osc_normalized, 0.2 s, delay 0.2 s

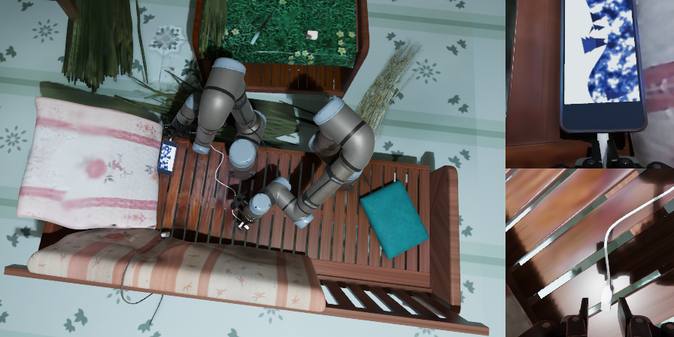R -282 195 72, -14 20 -97, 80 -56 -23, 30. L 94 613 30, -32 49 -81, 1 86 51, 9. Camera -464 137 1750, 25 3 -97, 12 -99 0

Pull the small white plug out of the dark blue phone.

[0.000, 0.000, 0.000, 0.000, 0.000, 0.000, 0.31, 0.013, -0.045, 0.006, -0.074, -0.006, -0.051, 1.00]
